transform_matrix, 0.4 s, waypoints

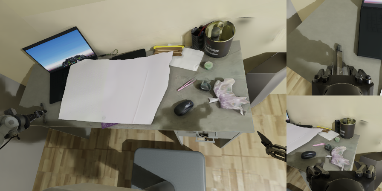R 300 -436 235, 74 33 -58, 41 -91 -1, 89. L 394 688 13, 48 27 -83, 49 -87 0, 41. Camera 157 -201 850, 37 27 -89, 9 -96 -26
right matrix: 0.536 0.406 0.740 0.300 0.231 -0.914 0.335 -0.436 0.812 -0.009 -0.583 0.235; gripper: 0.089
left matrix: 0.724 0.493 0.482 0.394 0.412 -0.870 0.270 0.688 0.553 0.003 -0.833 0.013; gripper: 0.041

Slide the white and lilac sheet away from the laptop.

left matrix: 0.676 0.554 0.486 0.387 0.501 -0.829 0.248 0.666 0.540 0.076 -0.838 0.065; gripper: 0.018
